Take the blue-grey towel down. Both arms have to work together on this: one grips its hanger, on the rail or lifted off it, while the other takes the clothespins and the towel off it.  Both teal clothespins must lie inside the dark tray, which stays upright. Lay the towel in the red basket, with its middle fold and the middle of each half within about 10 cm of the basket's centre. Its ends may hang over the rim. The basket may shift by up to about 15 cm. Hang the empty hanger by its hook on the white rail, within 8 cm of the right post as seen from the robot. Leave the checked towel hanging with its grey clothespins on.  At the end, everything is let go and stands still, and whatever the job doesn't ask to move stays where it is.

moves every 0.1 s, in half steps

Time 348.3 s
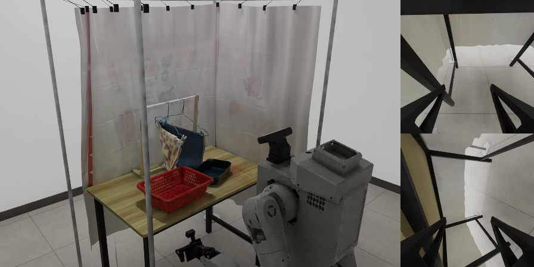C520 R574794696440539570526592471089e653782560 L478792619441535572578501563089e584784500 E500527

R501476496504500501500 L504472495498490499500
R506456492507500501500 L506438492500482497500
R509426489513498500500e570496520 L515396494503474497500
R512414486514498502500e592496530 L515376492503468497500e535506561
R516404484517496499500e600496537 L513366490504466495500e525510573
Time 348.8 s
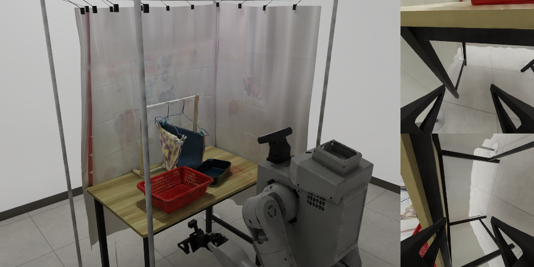C520 R574779694438531572525595480089e660782562 L481776616428541555561502579089e592784510 E500527

R519398484518496497500 L514368493504468495500
R511406483516496500500 L508376494503474497500
R507410485514498502500e548472517 L507384498504478498500e498492577
R507418488513498500500e554450519 L504394498506484500500e473472529
R511418491514498496500 L503398500503492500500
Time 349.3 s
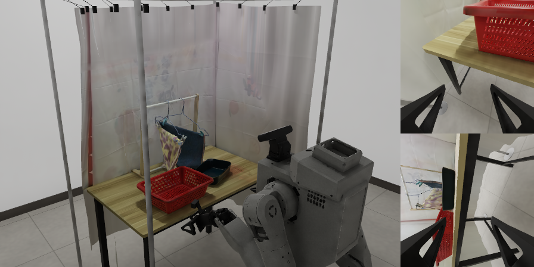C520 R576757690436522574525597493089e673778567 L483751614419544539543500590089e591784526 E500527

R509418492511500496500 L500402497
R507424495510500501500 L500402500497498503500e349476446
R504432498508498499500e525434508 L500394500e389456467
R506434500508500496500e526430509 L500398503e435444484
R506440500507500495500 L497410500503502505500
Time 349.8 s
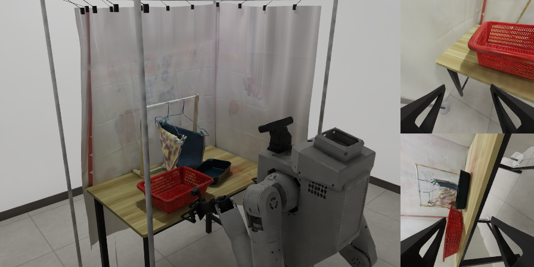C520 R577741689436516575526597502089e677766568 L482734613417542537541501591089e571778518 E500527

R504462498 L502442501500502497500
R504462501 L503442503
R504462501501500496500 L503432503
R504448501505500497500 L502424501
R504444501505500497500 L502422501
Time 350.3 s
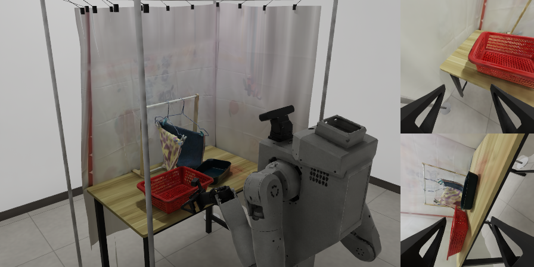C520 R577732689435513575527596506089e679754568 L482724613417542537541501591089e571767518 E500527

R504450501504502495500 L503422503504502501500
R503466503 L503442503500502497500
R504466501503500497500 L500440503
R507462501 L500432503
R504448501505500497500 L503424503
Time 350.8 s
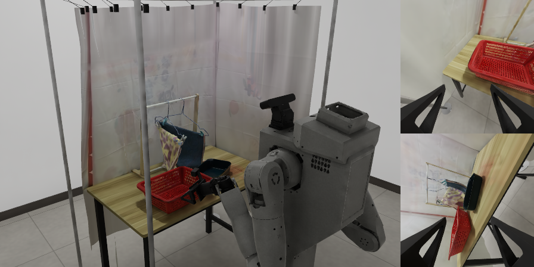C520 R577723689436513575529595509089e681740567 L483710613417542537541501591089e571753518 E500527

R503444503507500498500 L503422503
R504448501505500497500 L502422501503500503500
R504468501 L500444503498500499500
R504466501 L502442501
R504460501501502496500 L503432503
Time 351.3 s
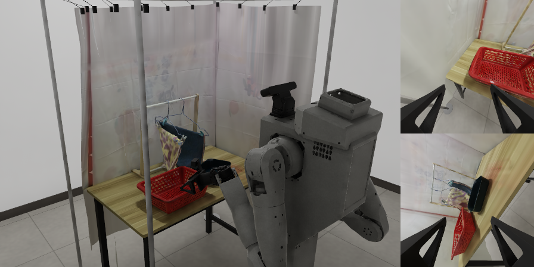C520 R577715689436511576530594512089e682726567 L482697613417542536541502591089e571740518 E500527

R504448501505502497500 L502424501
R504444501505500497500 L502422501
R506448502504500495500 L500420503
R504448501505500497500 L500420503504502501500
R504466501 L502440501500502497500
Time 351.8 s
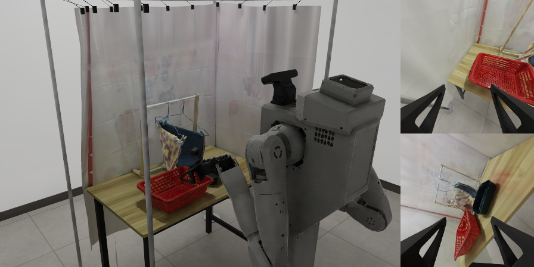C520 R577703689435507576531593518089e684713567 L482684613417542537541501591089e571728518 E500527

R504468501503500497500 L503440503
R506462502 L503432503
R506446502505500497500 L502424501
R504442501507500498500 L502422501
R504448501505500497500 L503422503504502501500
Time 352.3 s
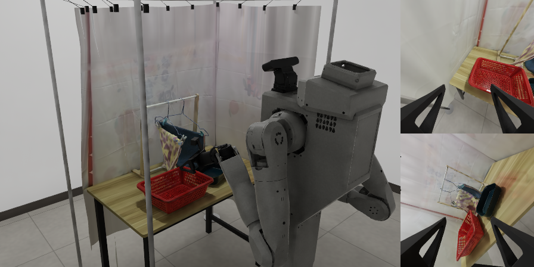C520 R577695689435506576533592521089e685702567 L483673613417542537541501591089e571717518 E500527

R504468501 L503442503500500497500
R504466501503502497500 L503442503
R504460501503502497500 L502432501
R504446501505500497500 L502424501
R506444502505500497500 L500420503
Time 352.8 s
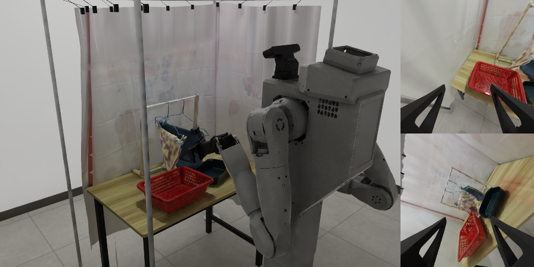C520 R577686689435504576535591525089e685688567 L483660613417542537541501591089e571703518 E500527

R504446501504500495500 L500422503503502503500
R504466501 L502444501498502499500
R504466501503500497500 L502442501
R506460502503500497500 L502432501
R506448502505500497500e498432496 L502424501
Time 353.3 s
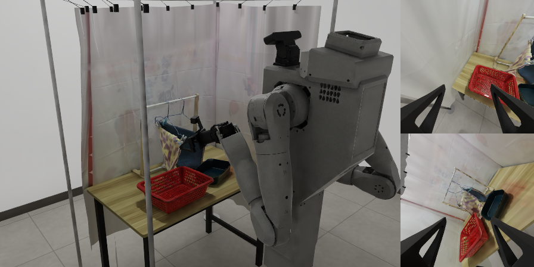C520 R577677689435503576536589528089e686676568 L483647613417542537541501591089e571691518 E500527

R504444501505502497500e498432496 L502430501
R504448501504502498500 L500440503
R506460502 L500458503
R504470501503500497500 L502474501
R504480501 L502490501
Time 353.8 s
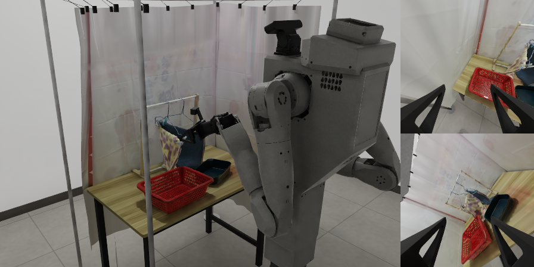C520 R577668689435501576537587531089e686667568 L483639613417542537541501591089e571682518 E500527

R506486502 L502494501
R504492501 L502494501
R506498500 L500494503
R504500501 L502494501
R504500501 L502494501
R506498502 L500494500
R506498502 L500496500
L500496500
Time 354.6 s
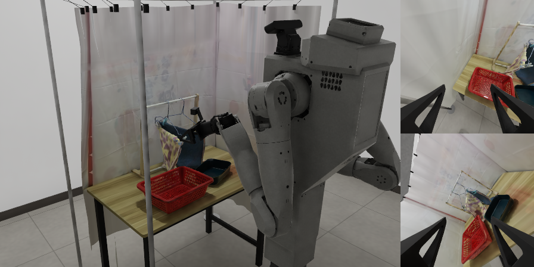C520 R577667689435501576538587531089e686666568 L483639613418542537542501591089e571682518 E500527

L500496500
R502496501 L500496500
L500496500
L500496500
L500496500
L500496500
L500496500
L502496501
L500496500
L500496500
hold
L500496500
L500496500
L500496500
L500496500
L500496500
L500496500
L500496500
R489502504496500505500 L505500528502504501500
R478506510491498511500 L513502556503510503500
R473508514488498514494 L516504574503514505496e506500536
R467506514488498514494 L510500572504512508496e515500541
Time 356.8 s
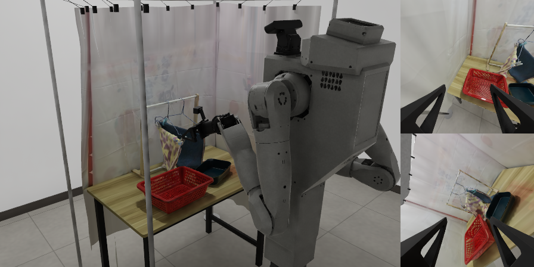C520 R575669691434502575534590527086e684668569 L485640622420540544549501587088e569682520 E500527

R466506513486496514500 L513506571505510504500
R477504509489498509500 L515504554504508501500
R478502510492498509500 L506498549505508504500e505498531
R485500506495498506500e482506503 L501496530e499498517
R479506506492498509500 L509500542502506501500
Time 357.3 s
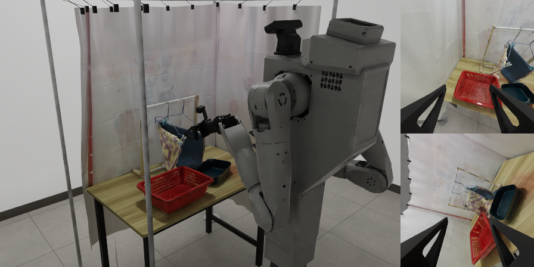C520 R569672693432503573527594520083e679671571 L488641635422536551554500584086e571683527 E500527

R485500506494500508500e482504503 L507498532e478500510
R478502510492500509500 L507500545502508504500
R482500506494498508500 L504498535503504503500
R487498502496498505492e486502504 L503498521500502503494e483498504
R483500504495498506492 L506498534502506504494
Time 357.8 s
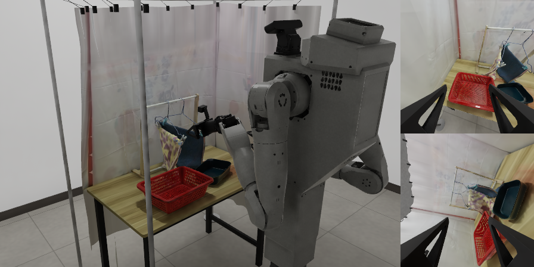C520 R566673694431503572521597515077e674673573 L491642644424534555558499581081e567683530 E500527

R474506509488498511500 L512502560505510504500
R467508514486498514500 L513506574503514505500e482498534
R475500511491498511500 L507500550502508504500
R474502509492498509500 L507498548503506503500
R471506510490498512500 L514500564505510504500
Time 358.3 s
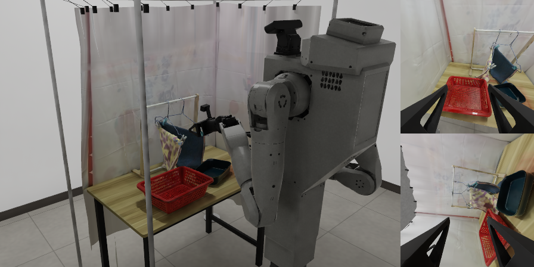C520 R560675697430504571512599507075e669676575 L494644659428530563566499575080e562684535 E500527

R467510511486498514500 L515500575505512507500
R475502511491498511500e486506520 L507498550503508505500
R475500511492498509492e491506524 L506498549502506504494
R474506512491496511492 L508502562503508505494
R470508514488498514500 L513506574503512505500
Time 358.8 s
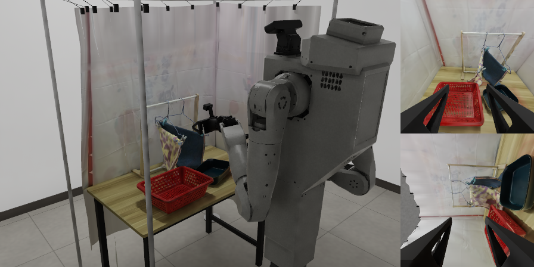C520 R554678699427504569503600497067e664678579 L498646674433526570572499569074e557683543 E500527

R475502511492498509500 L507498550502508504500
R477500509492498509500e485504518 L500496550502504504500
R473504511488498511500e486504522 L504502564503506503500
R468508513487496512500 L508508577503508503500
R477500512492498509500 L505498554503504503500
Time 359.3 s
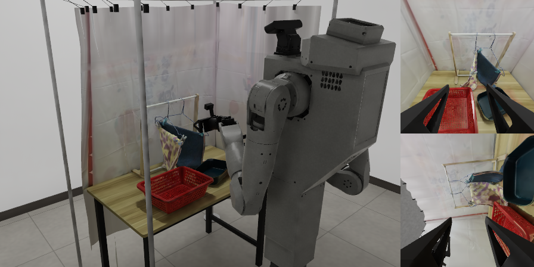C520 R548680702426504567494599488067e660680583 L499649689437523574576500565074e552682552 E500527

R477502512492498509492 L501498551502502501494
R473504511488498514492 L500502562502502504494
R467508511486498514500e478504523 L502510578500504503500e470482554
R475500511492498509500e492502525 L500500555e468484538
R475500511494498508500 L492496550
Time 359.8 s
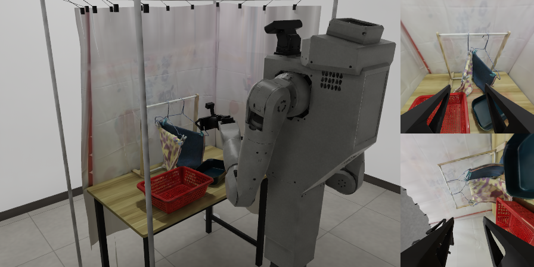C520 R542683704424503565486597479058e655681587 L500651703439521576578501562068e548680562 E500527

R476504513490498512500 L488504561
R470506514488496514500 L491516573
R475500511492498509500e488502521 L495500553
R475500511492498509492e491500524 L495498553501496498493
R474504512490498512492 L490506562500494500493e482472558
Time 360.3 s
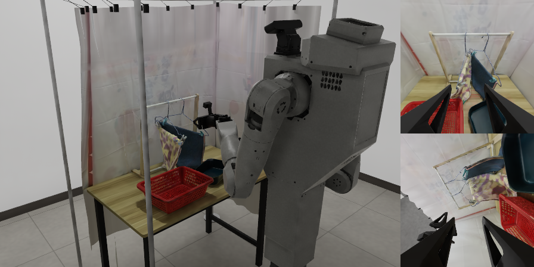C520 R537685707422502563478593470052e652682591 L497655717437522574576501565063e546676573 E500527

R470508514487498512500 L488518573497492497500e479464569
R475500508492498509500 L489498553
R474498509491498511500e483500517 L480496549500494500500
R474502509490498512500e482500519 L485504555500494500500
R473504511491498511500 L489514559497494497500
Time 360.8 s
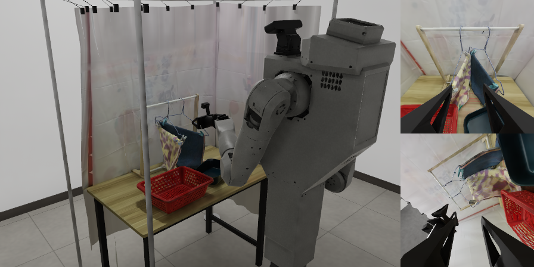C520 R532688709421501562471588462050e647683594 L494659729434524571574502568061e544670585 E500527

R478500510492498509500 L492502550
R482498506495498506500 L493492533e480474530
R486496504496500505494 L492494525500496500494e475478523
R488496505495500506494 L489498522499496502494
R486498504495500506500 L486502520
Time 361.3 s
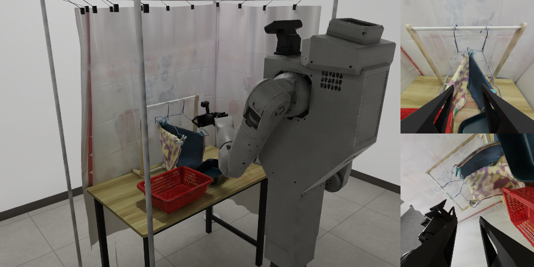C520 R529689711421500561467584457044e644683596 L493661738432524569572502570055e542664594 E500527

R487496502 L491500516
R490496502496500505500 L497498516501498498500
R490496502496498505500 L499498517
R490498502 L499494517e485480518
R492496504497500503500e480496493 L497494516500498500500e479480516
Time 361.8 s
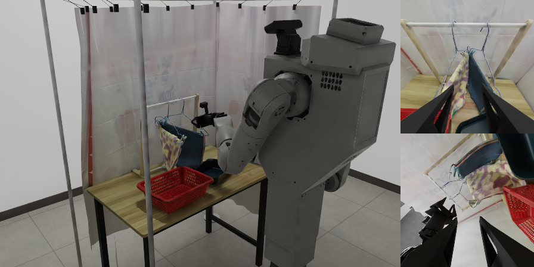C520 R527690711420500560466583455044e642683596 L493662742432525569571500570055e541662597 E500527

R493494502e481496492 L495490512
R491494498 L490494502
R493494496 L491496498
R496496499 L494496498
R496496499 L494498498
R496496499 L494498498
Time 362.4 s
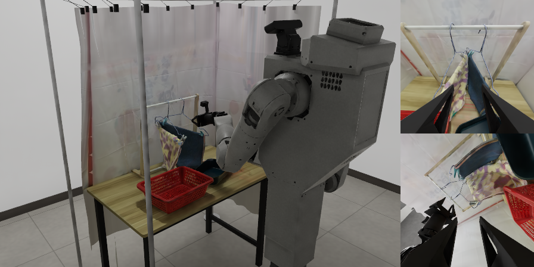C520 R527690712421500561465582454044e640683595 L493661743432525569571501570055e539661598 E500527

R497494500 L497496497
R498496499 L498496499
R498496499
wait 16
B505498500
B509496500
B514494500
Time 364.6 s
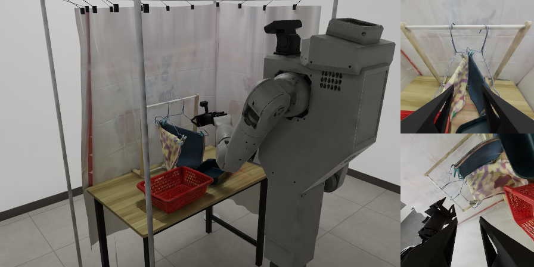C520 R526689712420500561465582454044e639683596 L492661744431525568571501571055e539661599 E500527

B517492500
B518491500
R502496501 B518491500
B518491500
R502496501 B518491500
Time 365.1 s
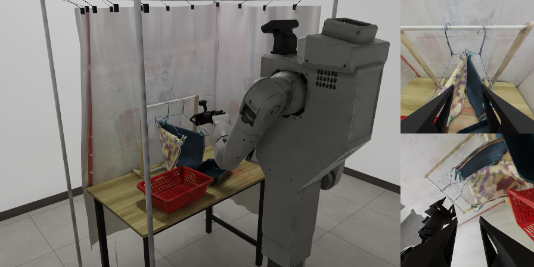C520 R525689718420500561465581454044e638683602 L490661750431525568571501571055e537661605 E500527

B518491500
B518491500
B518491500
B518491500
B518491500
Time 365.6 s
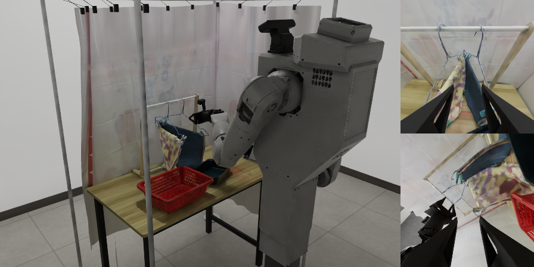C520 R523689724420500561465581454044e636683608 L489661756431525568571501571055e535661611 E500527

B519491500
B519491500
B519491500
B518491500
B518491500
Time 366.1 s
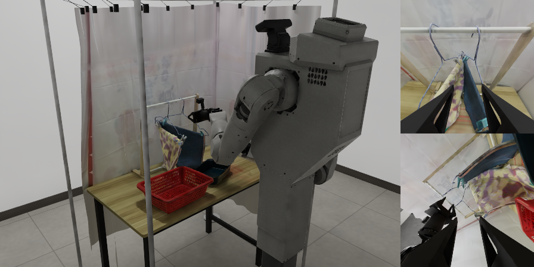C520 R521689730420500561465581454044e634683614 L487661762431525568571501571055e533661617 E500527

B518491500
B518491500
B518491500
B518491500
B518491500
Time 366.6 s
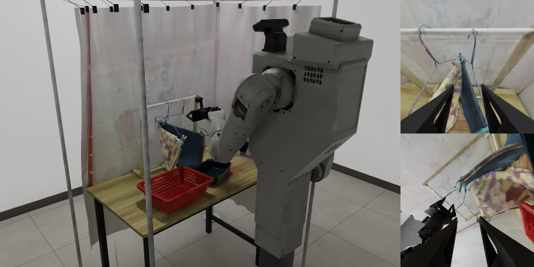C520 R519689736420500561465581454044e632683620 L485661768431525568571501571055e532661623 E500527

B518491500
B519491500
B514493500
B510495500
B505497500
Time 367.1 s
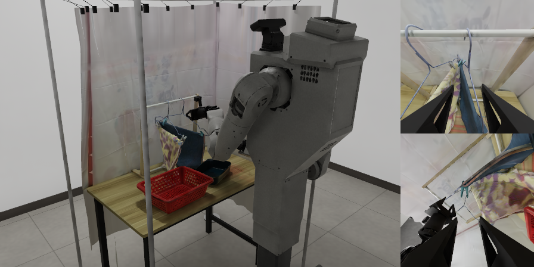C520 R518689741420500561465581454044e631683625 L484661773431525568571501571055e530661628 E500527

hold
hold
hold
L488498514500490500500
L477496528500480500500
L470492545500476500494
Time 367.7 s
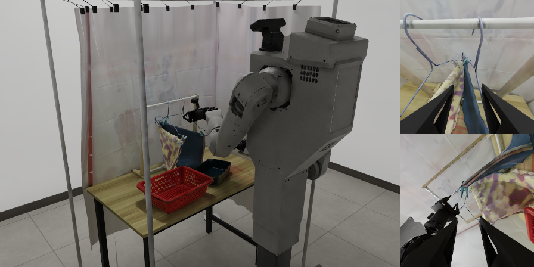C520 R518689742420500561465581454044e631683625 L478665774424526560563502578054e531656633 E500527

L480478554503480500494
Re500496500 L495474540503490500500e497444550
L495480527502494501500
L478494520500494503500
L466510513497492500500
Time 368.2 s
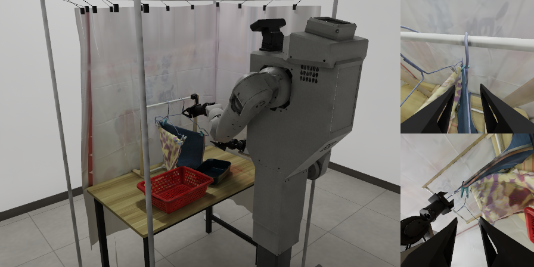C520 R518689742420500561465581454044e631683625 L476661783420525554556500583049e532645646 E500527

L477502515
L484494516
L496490515502500501500
L497490513502500501495
L494496510500500500495e487474512
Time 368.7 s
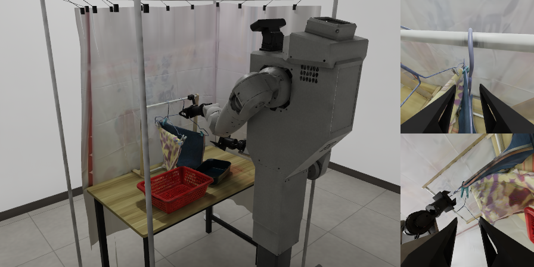C520 R518689742420500561465581454044e631683625 L470663785418525552554501584047e532639650 E500527

L489500509e484474513
L484492510
L481492505
L495494503500500500460
L500494503500500500460
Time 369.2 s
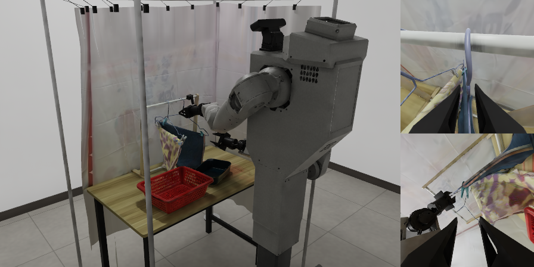C520 R518689742420500561465581454044e631683625 L468663786418525552554501584028e530635652 E500527

L500496500500500500471
L500498500500500500492
L500498500500500500495
L500496500500500500495
L500498500500500500495
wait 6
R484496516
